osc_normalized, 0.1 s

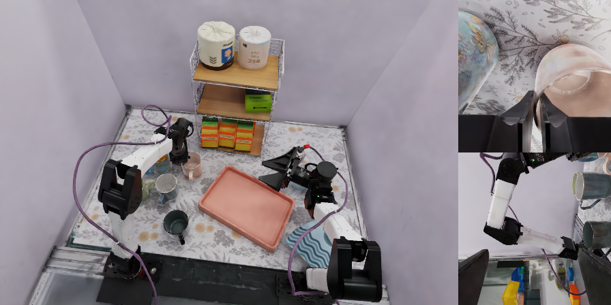R 308 -122 263, 38 93 -1, -1 -1 -100, 90. L 418 209 77, 35 11 -93, 28 -96 0, 7. Camera -115 -27 968, 56 4 -83, 10 -99 3

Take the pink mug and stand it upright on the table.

[0.000, 0.000, 0.000, 0.000, 0.000, 0.000, -1.00, 0.001, 0.002, 0.003, 0.005, 0.002, -0.002, 0.25]
